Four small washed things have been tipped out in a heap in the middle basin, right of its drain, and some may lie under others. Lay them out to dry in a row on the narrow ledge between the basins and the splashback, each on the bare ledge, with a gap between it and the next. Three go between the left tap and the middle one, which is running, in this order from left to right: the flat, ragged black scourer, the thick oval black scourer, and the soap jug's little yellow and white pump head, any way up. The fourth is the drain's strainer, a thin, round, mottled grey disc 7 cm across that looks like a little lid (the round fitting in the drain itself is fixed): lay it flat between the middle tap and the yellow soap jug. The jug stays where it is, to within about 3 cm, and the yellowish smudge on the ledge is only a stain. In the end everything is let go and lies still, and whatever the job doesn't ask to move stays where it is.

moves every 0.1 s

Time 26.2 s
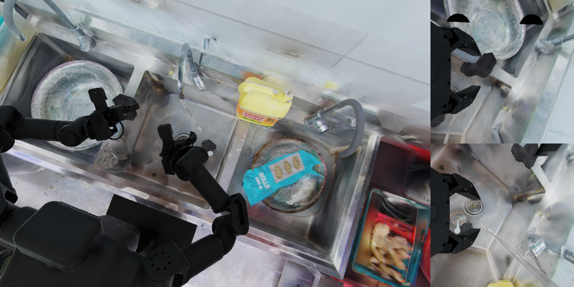C582 R470777300503586551598488515088e520719208 L409757330497588548598494516089e324696286

R555537482498513497506 L487538509503486508500e540471528
R550543486498513497506 L486527508503492506500e524484514
R541554491497512498506 L493511504502498503500
R533561497497511498500 L500502501
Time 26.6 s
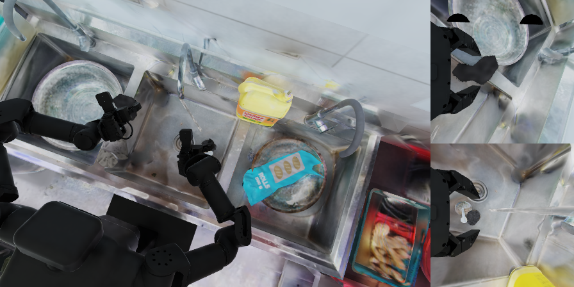C582 R493796296517586547599484495094e521721198 L406769332485586549596500529089e335689294

R525565498497509498500
R518565499497508499500 Le506487505
R510556498498505499500e476518503 Le507484506
R503547497e478516503 L500498501
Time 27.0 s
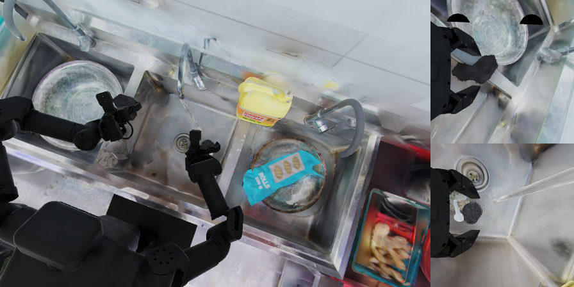C582 R500817297523587544597481487095e514727199 L406768333485586550596500529089e336686295

R498533497
R499523497
R498511500 Le506487504
R498504499 Le506487504
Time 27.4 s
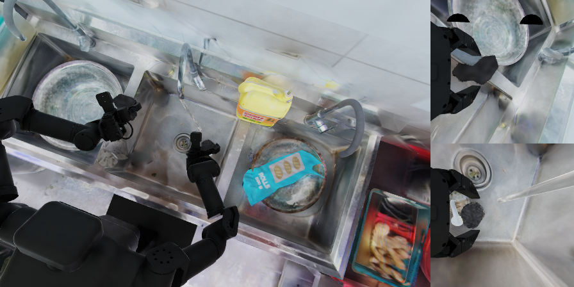C582 R500827296523587543597481486095e510729200 L406769332485586549596500529089e337685295

L501498501
hold
hold
hold
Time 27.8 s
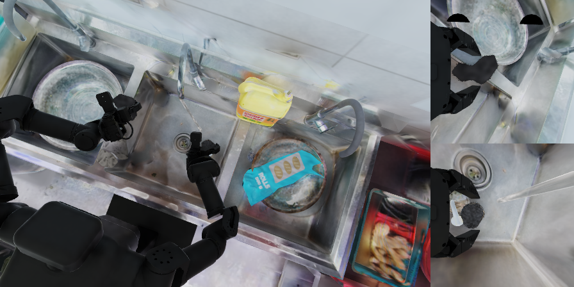C582 R500827296523587543597481486095e510729200 L406768333485586549596500529089e337684296

hold
hold
hold
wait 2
R501503500 L499503501
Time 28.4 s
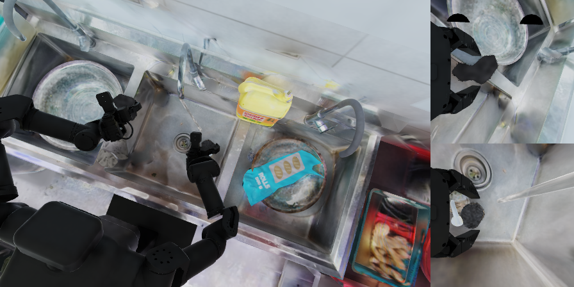C582 R500827296523587543597481486095e510729200 L406768333485586549596500529089e338683296

R502506500500501500500 L499505501
R503507499 L498506500
R502507498 L498508500e506493503
R503507498 L498508500e508491503
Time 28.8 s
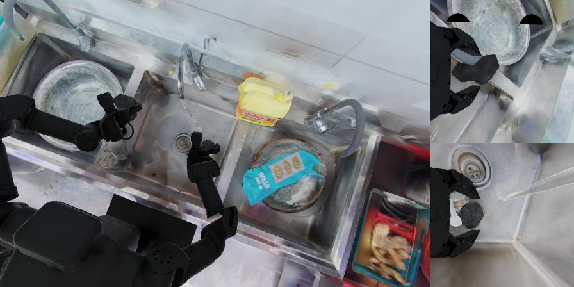C582 R501829296523587543597482486095e509730200 L406771332485586549596500529089e339683296

R502507498 L498504502
R502507498499501500500 L498505501
R502507498 L498507501
R502506499 L498508500e506495502
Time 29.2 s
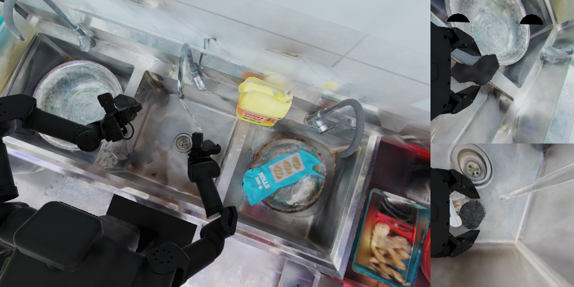C582 R502832296523588542597482485095e508730200 L405773333485586549596500529089e340682297

R502506499 L498508500e507494503
R501507500 L498505502
R501506500 L498504501
R500500500 L500500500
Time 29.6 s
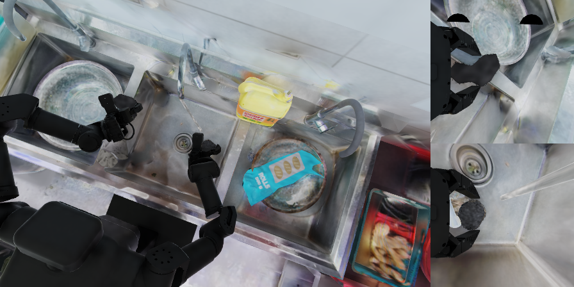C582 R502834296523588542597482485095e507731201 L405775333485586550596500529090e342681297

R500500500 L500500500
hold
hold
hold
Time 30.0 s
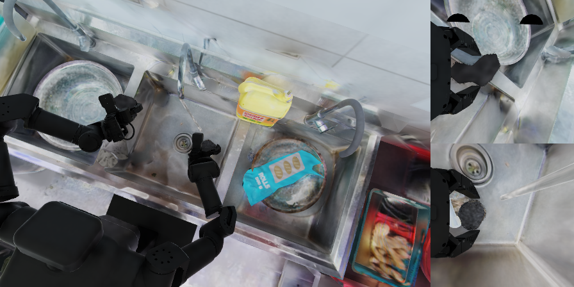C582 R502834296523588542597482485095e507731201 L405775333485586550596500529090e342681297

hold
L499499500500500500494
R500501500 L499498500500499500494
R500500500500500500494 L500497500500499500494
R500499500500500500494 L500497500500500499488
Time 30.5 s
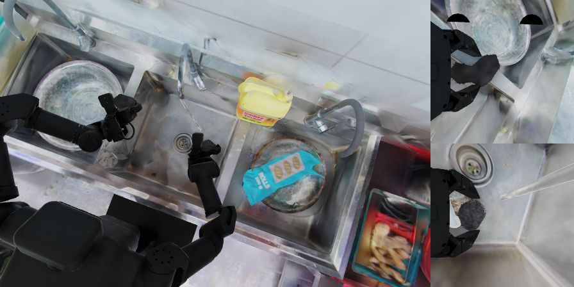C582 R501834296523587543597482485093e507731201 L405774333485586549596500529084e343680298

R500497499500500500488 L501496500500500499488e504489502
R501497499500500500488 L501496501500500500488e505487502
R502497499500501500488 L501497501500501500488
R502497499500501500488 L500498500500501500488
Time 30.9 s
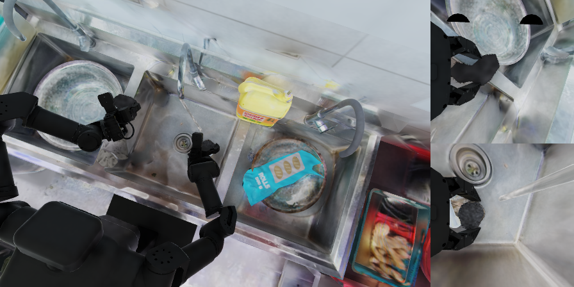C582 R501832296523587543597482485080e508731201 L405773333485586549596500529072e344677298

R502497498500500500488 L499498500500500500488
R501497498500500500488 L500498500500500500494
R501497499499500500488 L500499500500500500494e506492502
R500497499499500500488 L500499500500500500494e507491502
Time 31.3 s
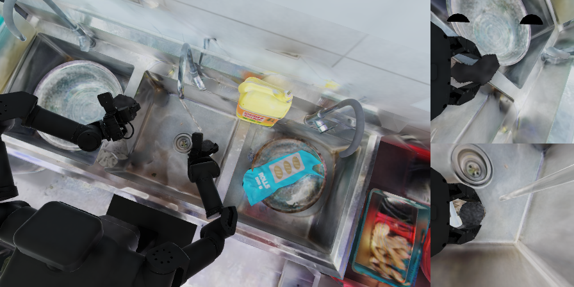C582 R501831296523588542597482485065e508730200 L405773333485586548596500529072e344676298

R501498500500501500488 L500498501501501500504
R501499500501501500488
R501499500500500500488
R501499499500500500488
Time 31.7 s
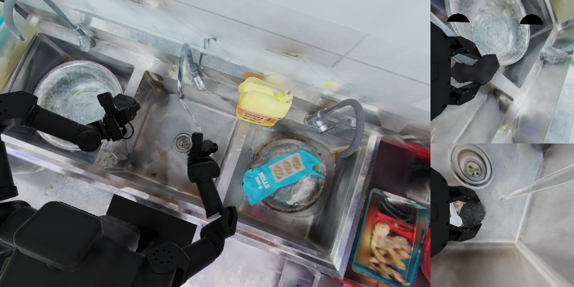C582 R501831296523587543597482485059e508730200 L405773333485586549596500529072e345675298

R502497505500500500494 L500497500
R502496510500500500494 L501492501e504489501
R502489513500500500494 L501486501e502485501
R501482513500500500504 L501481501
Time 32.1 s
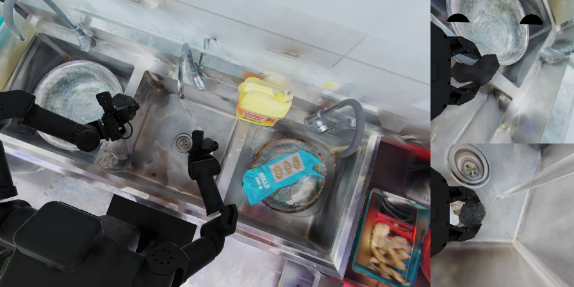C582 R502829298523588542597481485059e509730202 L405769333485586549596500529072e345671299

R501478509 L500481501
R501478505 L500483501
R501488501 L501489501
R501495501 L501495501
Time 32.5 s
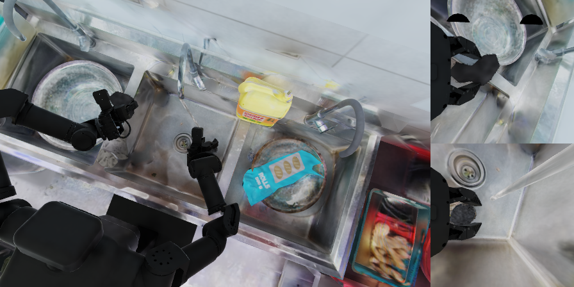C582 R502822300523588542597481485054e511728203 L405764333485586549596500529072e344668298

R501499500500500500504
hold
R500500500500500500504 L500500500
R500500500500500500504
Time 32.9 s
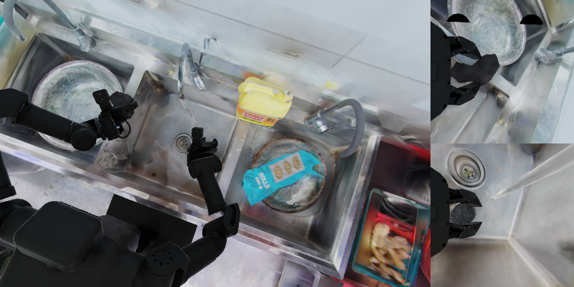C582 R502822300523588542597481485048e511728202 L405764333485586549596500529072e344668298

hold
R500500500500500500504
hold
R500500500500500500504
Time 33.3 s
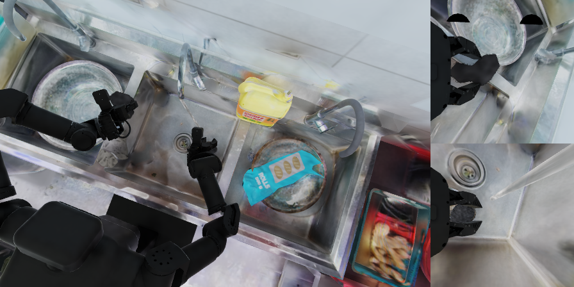C582 R502822300523588542597481485042e511728202 L405764333485586549596500529072e344668298

R500500500500500500504
hold
R500500500500500500504
hold
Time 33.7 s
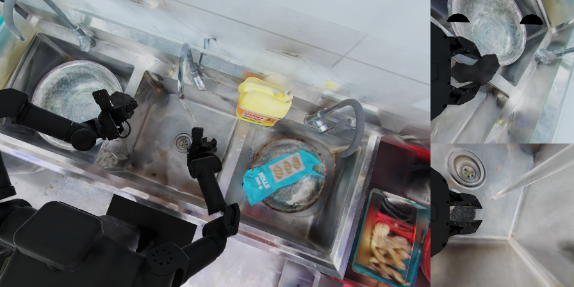C582 R502822300523588542597481485035e511728202 L405764333485586549596500529072e344668298

R500500500500500500504
R500500500500500500504
hold
R500500500500500500504
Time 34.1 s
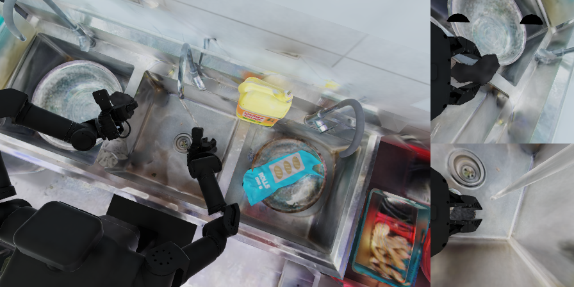C582 R502822300523588542597481485029e511728202 L405764333485586549596500529072e344668298

hold
R500500500500500500504
R500500500500500500504
hold
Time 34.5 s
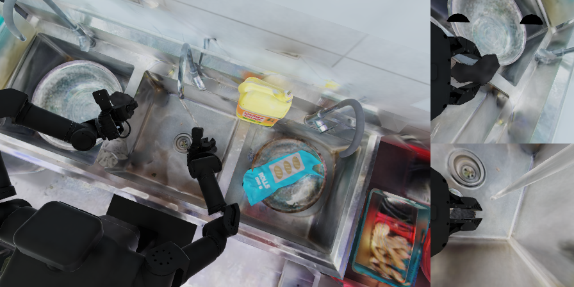C582 R502822300523588542597481485022e511728202 L405764333485586549596500529072e344668298

R500500500500500500504
hold
R500500500500500500504
R500500500500500500504
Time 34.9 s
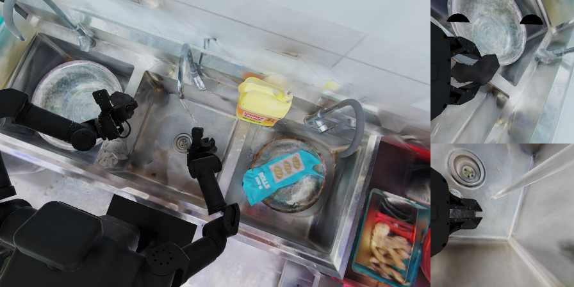C582 R502822300523588542597481485016e511728202 L405764333485586549596500529071e344668298

hold
R500500500500500500504
hold
R500500500500500500504
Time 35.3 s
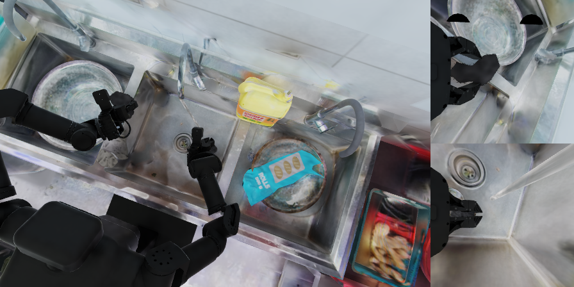C582 R502822300523588542597481485010e511728202 L405764333485586549596500529071e344668298

R500500500500500500504
hold
R500500500500500500504
hold
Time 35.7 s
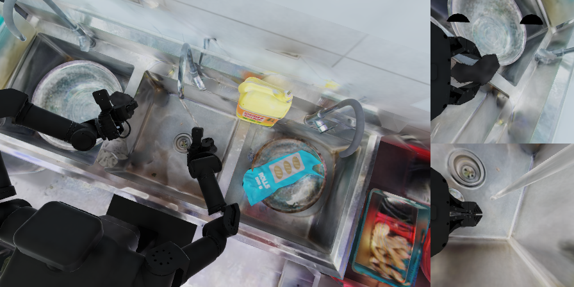C582 R502822300523588542597481485003e511728202 L405764333485586549596500529071e344668298

R500500500500500500504
R500500500500500500504
hold
R500500500500500500504
hold
R500500498501504500514 L501500512
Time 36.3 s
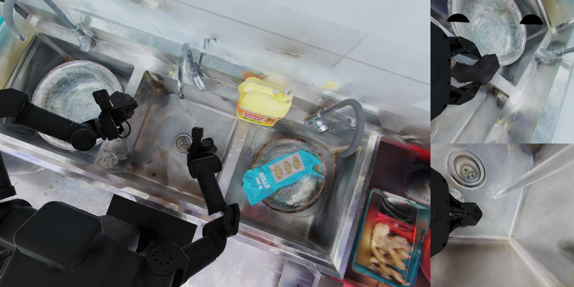C582 R503822300524587542597481484001e510729202 L405764333485586549596500528071e344668298

R500500495502508501512 L502500524
R498501491503513502530 L503498544
R499501488503516503524 L503498557501500500500
R497501486504519504540 L504497568
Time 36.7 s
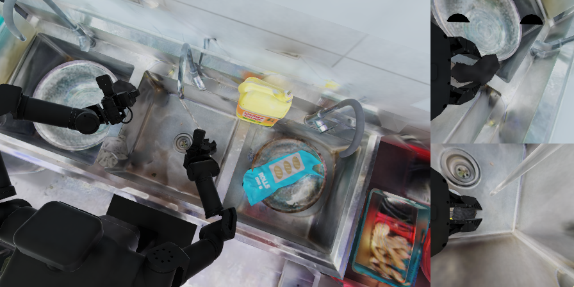C582 R504821297531586541592484464032e507732198 L407766350486586549596501527071e345668298

R498501485504521503531 L505497571501500500500
R497502485504520503540 L504497570e514513503
R497502486504518503529 L503498568501500499500e518518503
R498501489503515503531 L502501557
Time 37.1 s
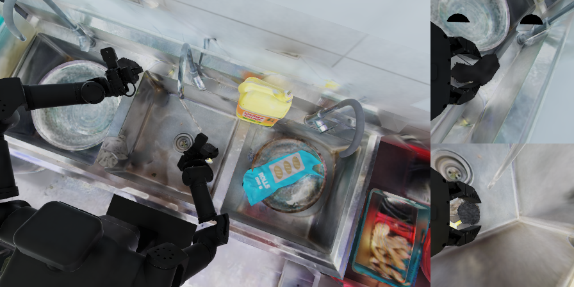C582 R504821292539585536579490440075e501736193 L409766377487586549597500525071e352672299

R497501491502512502520 L501500549
R498500494502509501517e486507494 L499507533
R498501495501506501510e488505495 L497514520
R499501497501503501505 L497517508
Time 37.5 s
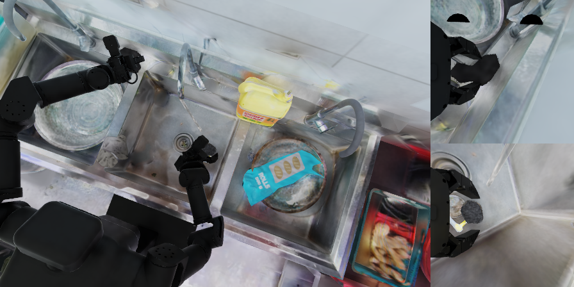C582 R504821289542585534572492431095e496738191 L410769389487586550597500526071e360677300

L497514503
L498507501e499509499
L499502500e498506499
L499499500500500500515
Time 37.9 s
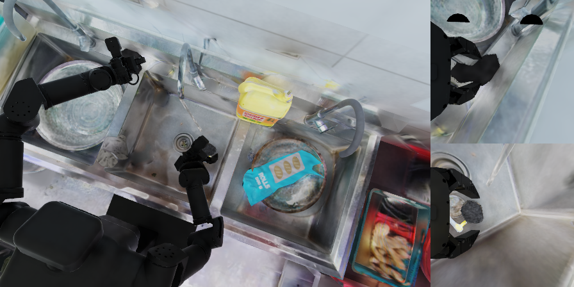C582 R504821289542584534572492431096e496738190 L410772389487586550597500525072e361680299

L498499501500500500515
L498499501500500500512
L498499502500500500505
L499499501
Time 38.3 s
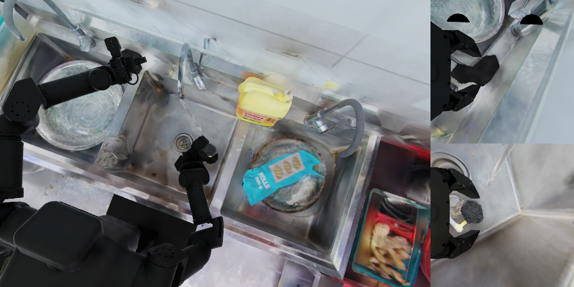C582 R503821289542584534572493431096e496738190 L409772389487586549597500525085e361680299

hold
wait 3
R499503500499498500500
R498506500499496500500
R499506500499496500500
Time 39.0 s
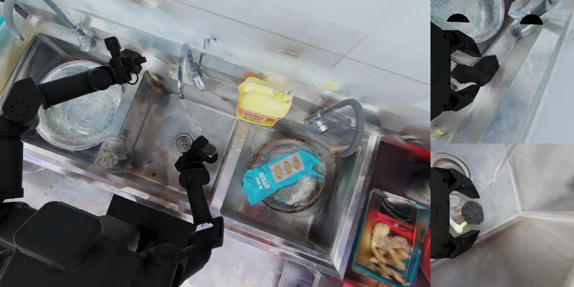C582 R503823290540585535574493433096e497738190 L409772389487586550597500525085e361679299

R499506499499494500500
R498506500499492500500
R498505499499493500500
R498505500499494500500
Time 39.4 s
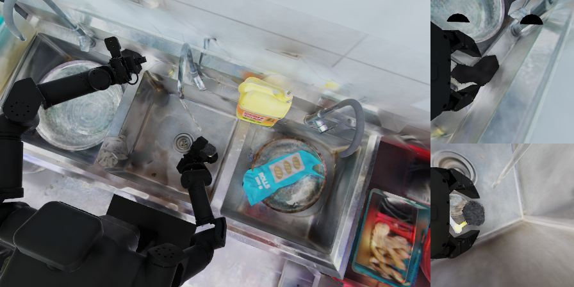C582 R502825290536585538580493440096e499737190 L409772389487586550597500525085e361679299

R498506501500494500500
R500505500500496499500
R501506498
R500507499
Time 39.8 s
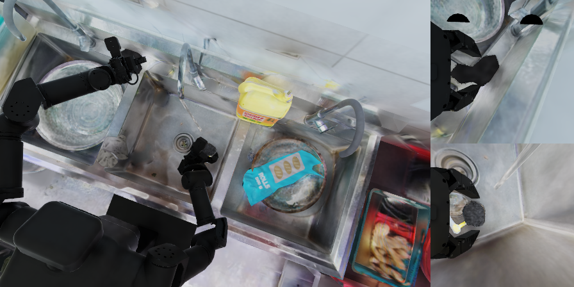C582 R502827289535585539582492444096e500737190 L409772389487586550597500525085e361679299

R499506500
R499506501
R499506501
R500505500
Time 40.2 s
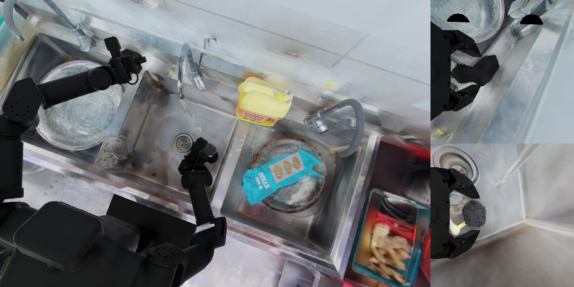C582 R502829290535585539582492444096e499737191 L409772389487586550597500525085e361679299

R499506500
R500507500
R499505500
R499505500
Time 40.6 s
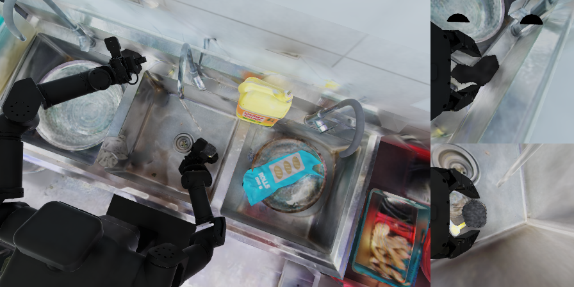C582 R502831289535585539582492444096e498738191 L409772389487586550597500525085e361679299

R499506501
R499506500
R500506500
R500507501
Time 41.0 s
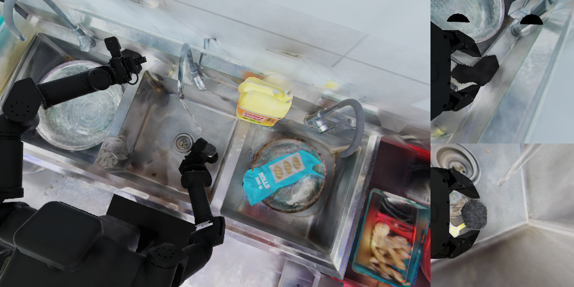C582 R502834290535585539582492444096e497738192 L409772389487586550597500525085e361679299

R499505500
R499505500
R499506501
R500506500
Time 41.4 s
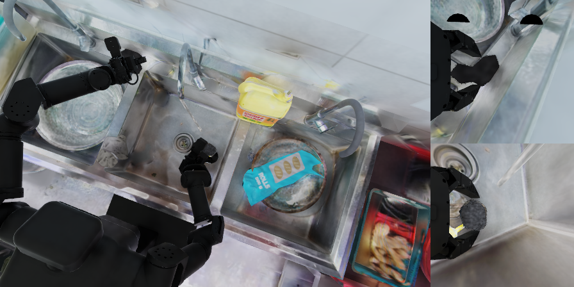C582 R502835291535585540582492444098e496738193 L409772389487586550597500525085e361679299

R500500500
R500500500500500500500
hold
hold
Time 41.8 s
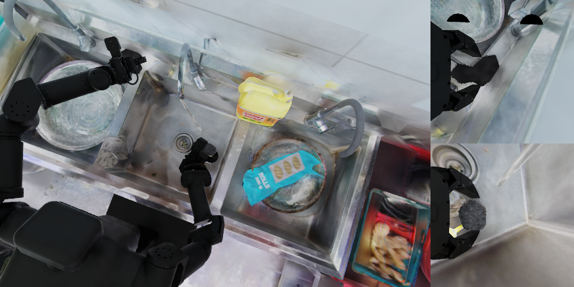C582 R502835291535585540582493443097e496738193 L409772389487586550597500525085e361679299

hold
hold
R500500499499500500494
R500499499498499500494
R499498499498499501494
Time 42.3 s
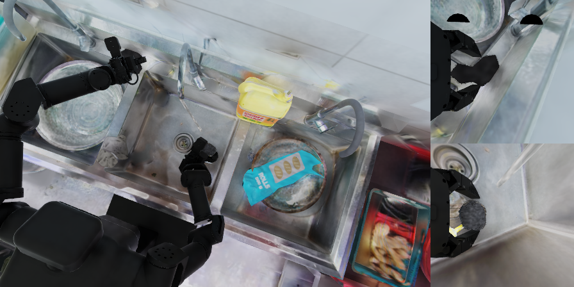C582 R501835291535585539583492444094e496738193 L409772389487586550597500525085e361679299

R500497500499500501488
R501496500500500500488
R500496500500500500488
R500497499500500500488
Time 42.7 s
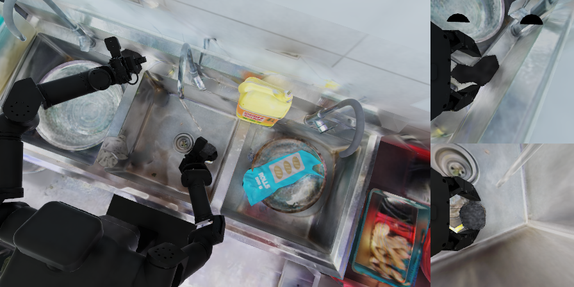C582 R501833291535585539583492444082e497738193 L409772389487586550597500525085e361679299

R500497500500500500488
R501497500500500500488
R501497499500500500488
R501498499500500500488
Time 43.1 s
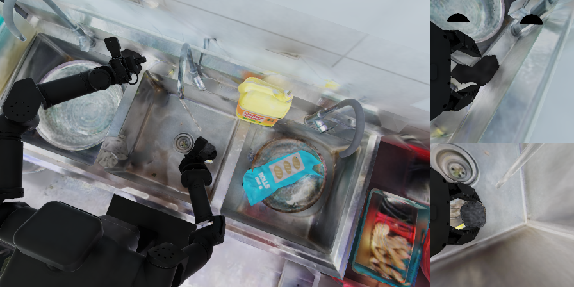C582 R501832291535585539583492444067e497738193 L409772389487586550597500525085e361679299

R500498499500500500488
R501499499500501500488
R501500499499501500488
R501497499499500500488
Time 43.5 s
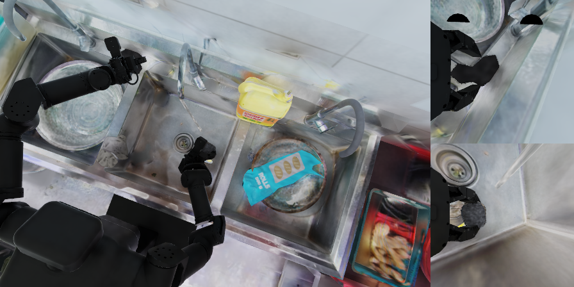C582 R501832291535585539582492444059e498738192 L409772389487586550597500525085e361679299

R501493500500500500488
R501486501500500500494
R500481501500500500494
R501480502501500500494
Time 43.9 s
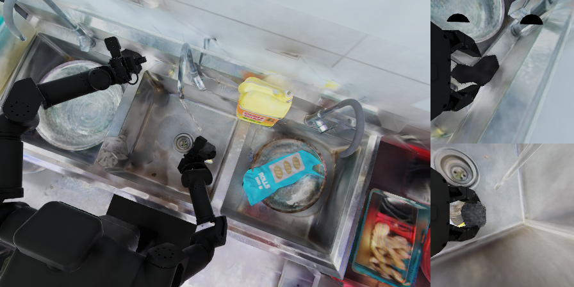C582 R501827290535586538583492444058e499737191 L409772389487586550597500525085e361679299

R501482502501500500504
R501489501
R501495502
hold
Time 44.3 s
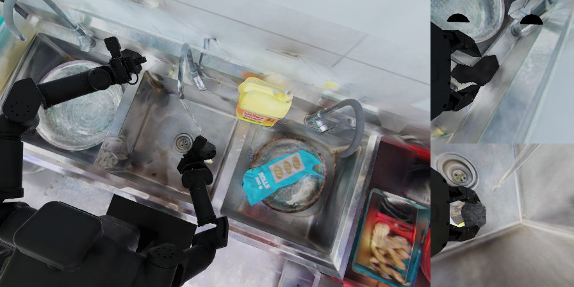C582 R501823291535585539583492444059e501736190 L409772389487586550597500525085e360679299

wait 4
R495487501501498500500 L501490497
R489475501503496499500 L502480494
R480458503506493499500 L500473489501501500500
R473448502506490498500 L498473484502502500500
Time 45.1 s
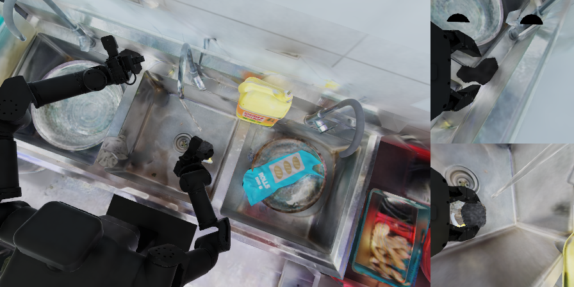C582 R496811291533583545586493450058e504735187 L409764386487585551597500525085e354675299

R466442507507488498500 L487475472504506501500
R463442512508487498500 L478477462507509501500
R460447520508487499500e496502505 L472480455507510501500e433495482
R458451527509488499500e490505514 L475481453506511501500e437501477
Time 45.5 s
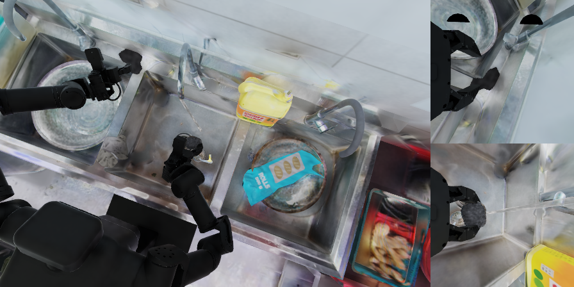C582 R482790297526577558594494465059e505734188 L399754372492579561599500513085e333670295

R455455536509489500500 L480482460505510500500
R453459541509488500500 L483484466505508500500
R452461545509488500500 L486489474503506501500
R452463545509488499500 L489494480502504501500
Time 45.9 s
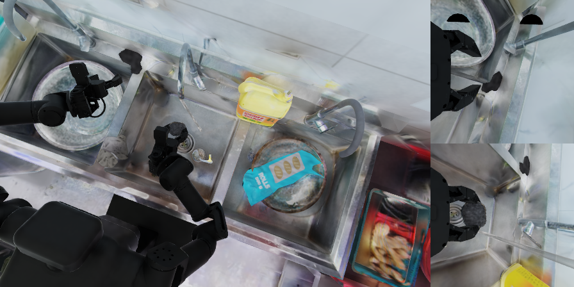C582 R463774313516569571598497480059e500735200 L392747361499575567600500503085e317669287

R456466548509488500500 L495496490
R460470551508488500500e483494540 L498501495
R471476556507490499500e485489541
R475480559507490500500
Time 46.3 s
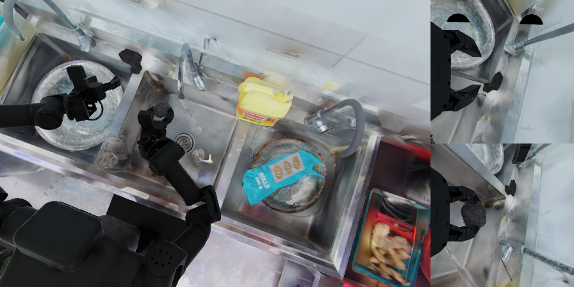C582 R448764333503561579600499497059e494732216 L392747359499574567600500501085e314670285

R485486565507491500500
R491490568507491500500
R496494570507492500500
R499496570506492500500
